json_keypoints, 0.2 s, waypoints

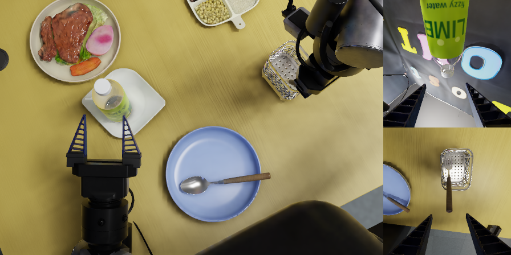R 282 -313 197, 2 1 -100, 18 -98 0, 60. L 400 73 188, 85 -46 26, 47 88 2, 71. Camera 183 2 1008, 16 -8 -98, -45 -89 0
{"right": {"points": [279.5, -313.5, 316.9, 274.8, -273.3, 197.1, 289.2, -351.9, 196.8]}, "left": {"points": [297.8, 128.0, 156.7, 421.3, 113.7, 188.6, 378.8, 33.0, 186.5]}}

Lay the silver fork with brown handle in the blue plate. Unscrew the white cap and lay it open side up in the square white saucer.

{"right": {"points": [279.2, -314.4, 303.1, 277.2, -286.0, 183.2, 286.3, -341.1, 183.0]}, "left": {"points": [310.1, 122.4, 160.4, 428.7, 98.9, 192.0, 396.2, 37.1, 190.9]}}
